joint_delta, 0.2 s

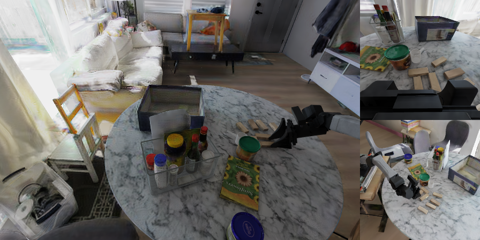R joints -38 156 134 -44 -61 -65, 526 -253 23, 69 56 -45, 64 -77 2, 46. Camera 370 455 587, 59 -51 -62, -63 -78 5

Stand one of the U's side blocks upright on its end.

R503505496503510509501
